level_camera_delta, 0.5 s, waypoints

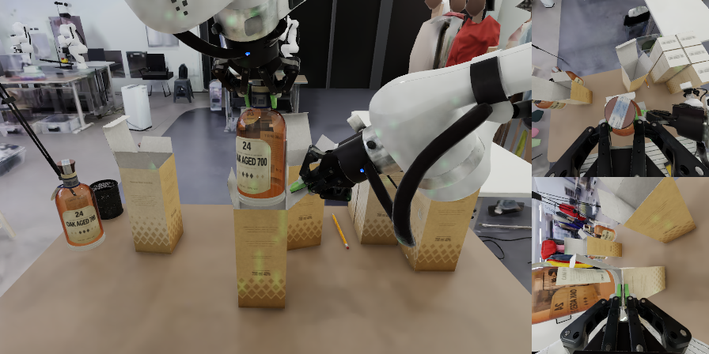R 67 312 594, -70 61 37, 65 76 -1, 3. L -8 139 608, 9 78 62, 99 -2 -13, 34. Camera 580, 0 43 90, 100 0 0

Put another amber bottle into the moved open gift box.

R500500500500500500497 L501513504500500500466
